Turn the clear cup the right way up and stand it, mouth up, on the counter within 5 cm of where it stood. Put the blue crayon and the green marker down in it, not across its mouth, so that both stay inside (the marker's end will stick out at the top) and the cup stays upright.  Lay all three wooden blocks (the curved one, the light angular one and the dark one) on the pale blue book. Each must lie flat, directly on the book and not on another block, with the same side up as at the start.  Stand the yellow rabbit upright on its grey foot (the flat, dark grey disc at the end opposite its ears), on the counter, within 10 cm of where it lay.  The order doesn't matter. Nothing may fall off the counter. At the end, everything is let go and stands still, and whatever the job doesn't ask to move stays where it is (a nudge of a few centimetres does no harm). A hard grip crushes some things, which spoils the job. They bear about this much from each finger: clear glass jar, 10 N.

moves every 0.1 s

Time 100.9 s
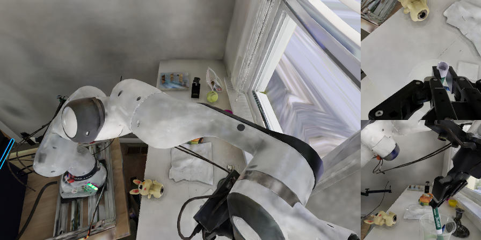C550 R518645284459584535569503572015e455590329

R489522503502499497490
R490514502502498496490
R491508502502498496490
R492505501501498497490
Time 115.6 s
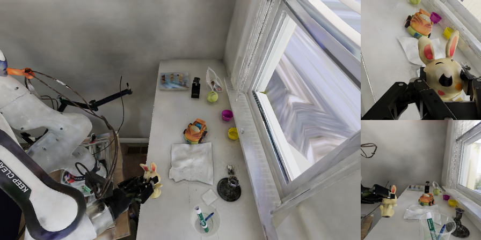C550 R477653314565534568573449455048e368561340

R501498500
R500497501
R500497501
R500497501
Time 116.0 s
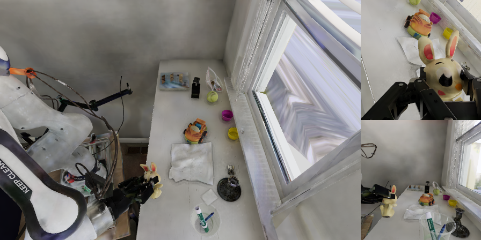C550 R478653314565533568573449455048e369561341

R500498501
hold
hold
hold
R503499504501507500490
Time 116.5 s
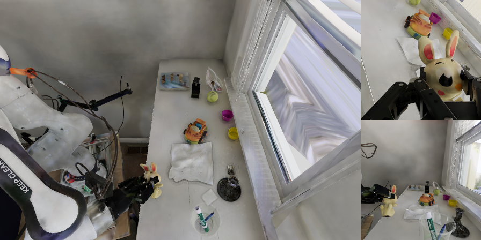C550 R478653314565533568573448455048e369561341

R507499507501513500490
R507501510506517501490
R505502514510519501490
R503502513515518501490
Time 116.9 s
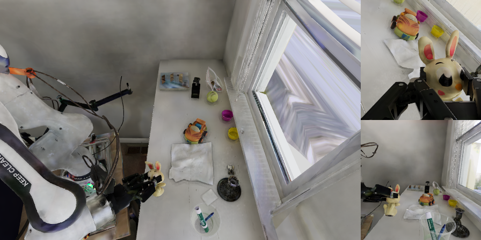C550 R481652315575528560565450443048e365562345

R502503511518516501490
R501504509520513501490
R500506506521511501490
R499507504523508500490
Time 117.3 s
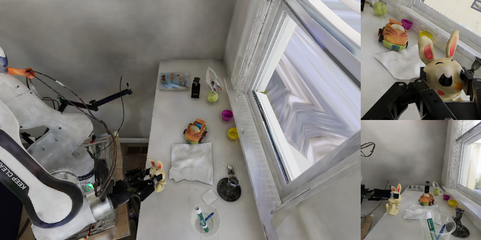C550 R482652317582517554556461427048e363563346

R498507504524505499490
R499509503525503499490
R500512502526501499490
R501514502526501499490e553489459
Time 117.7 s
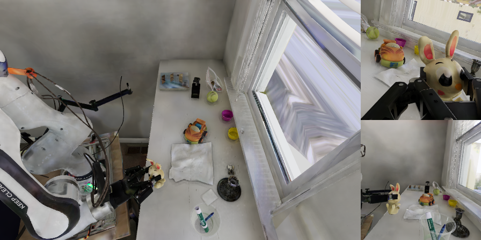C550 R481651318585501553552477418048e369561340

R501515500525500500490
R502517498524500500490
R502518497523500500490
R502521498516499501490
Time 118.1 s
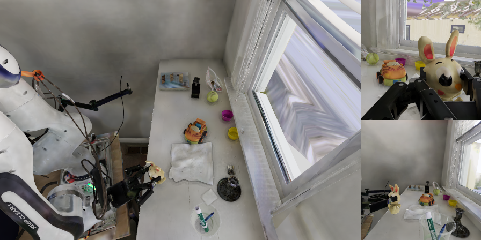C550 R481652318585485550550496414048e384559330

R502523499509499502490
R502523499504498503490
R501517500502498503490
R500515500
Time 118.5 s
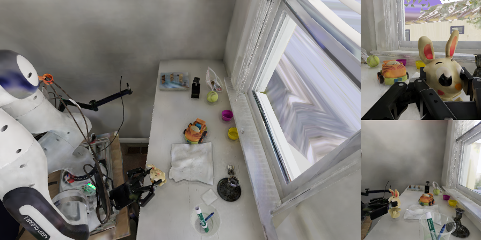C550 R482656318585484550551501414048e395559325

R500513501
R500512502
R500512503
R500510503
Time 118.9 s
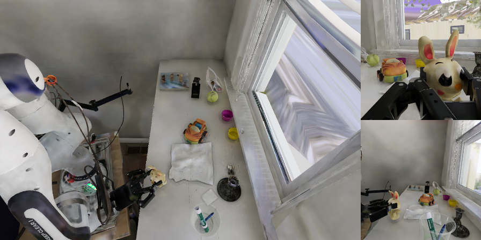C550 R482658317585484550551501414048e399560324

R500509503
R500507503
R500506503
R500506503
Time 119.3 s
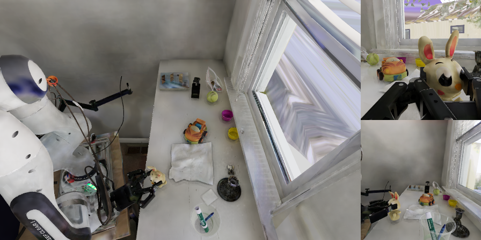C550 R482659317585484550551502414048e400560323

R500505503
R500505503
R500503502
R500502501
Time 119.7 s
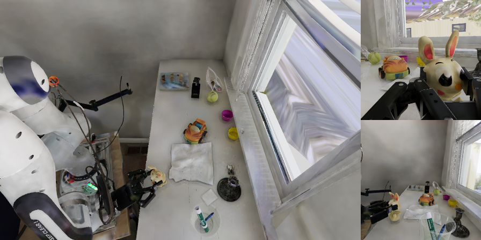C550 R482660318585485551552503414048e401560323

hold
hold
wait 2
R499501500
R499503500
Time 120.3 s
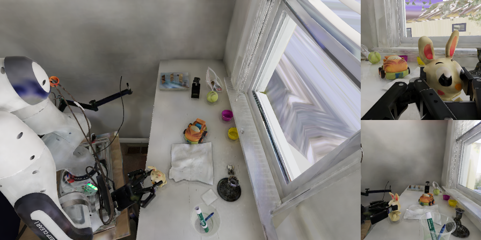C550 R482660318585485551552503414048e402561323

R499504500
R500504500
R500503499500500500538
R500502499500500500538
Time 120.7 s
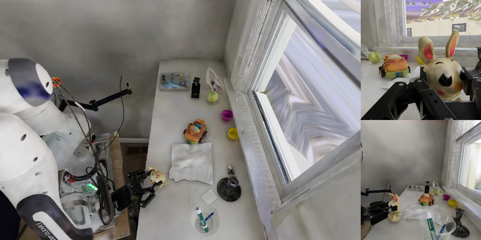C550 R482661318585485551552503414052e403561322

R501502499500501500538
R501501500499501500530
R500501500500500500521
R500501501500500500512
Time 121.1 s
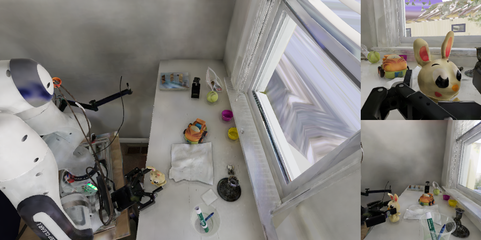C550 R482661318585484550551502414085e404561322

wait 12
R494498497
R488495493
R478487488
R469478483
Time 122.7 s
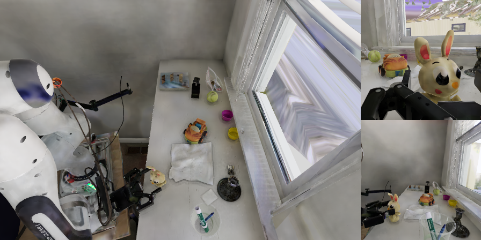C550 R480661317585485551551502414086e402561322

R468465482
R471454482
R478451488
R484452494
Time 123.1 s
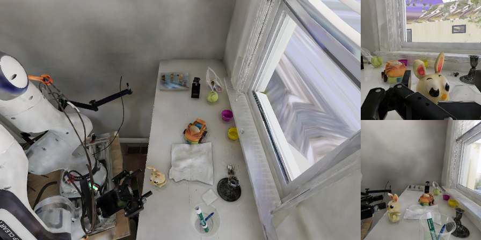C550 R474652311585484551552502414086e387559327

R488465500
R491478504
R493490506
R494498505
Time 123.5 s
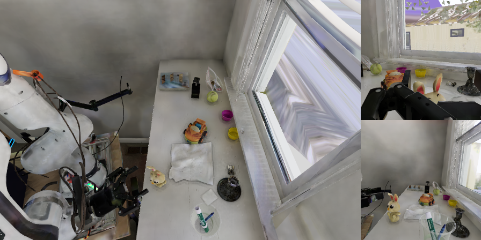C550 R472644311585482550551500414086e374560335

R495501504500499503500
R495502503500499503500
R496501502
R497499501
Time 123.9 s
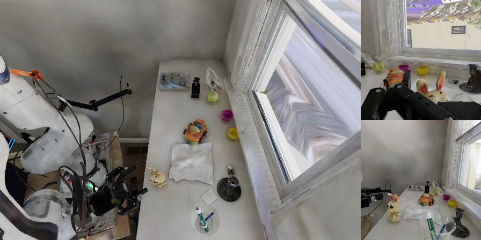C550 R471645311585484551551502414086e372560336

R498498500
hold
hold
hold
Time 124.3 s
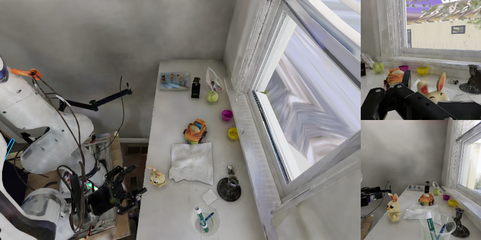C550 R471644311585484550551502414086e370561337

hold
hold
hold
hold
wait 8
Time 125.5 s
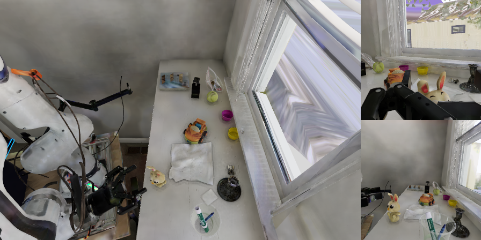C550 R471644312585484550551502414086e370561337

hold
hold
hold
hold
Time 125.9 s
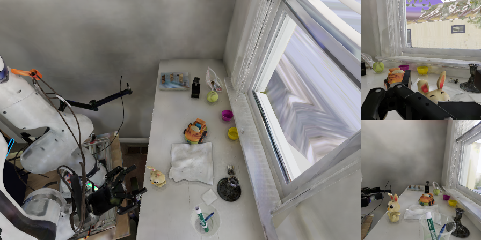C550 R471644312585485550551502414086e371561337

done
